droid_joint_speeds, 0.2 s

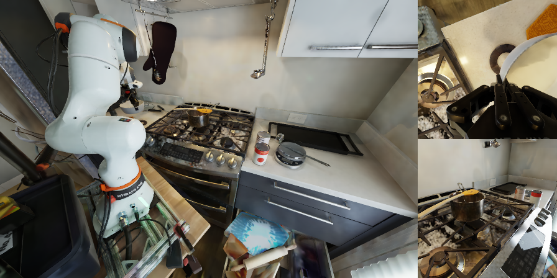R joints 43 31 24 -97 -14 132 72, 306 630 161, 0 10 -99, 1 99 10, 6. Camera -13 -456 570, 58 56 -59, 68 -73 -2

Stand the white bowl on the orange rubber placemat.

[0.26, 0.30, -0.05, 0.38, -0.14, -0.08, 0.14, 1.00]
